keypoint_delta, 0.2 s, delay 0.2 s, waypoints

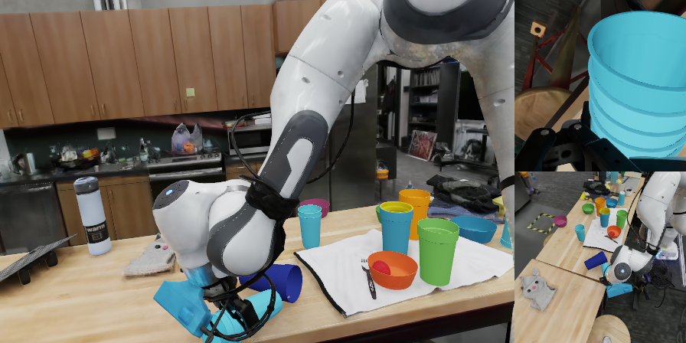R -78 461 535, 22 95 22, -69 0 72, 75. Camera 493, -2 24 97, 100 9 0

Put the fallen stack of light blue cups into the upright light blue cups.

R510444505449508518511503466
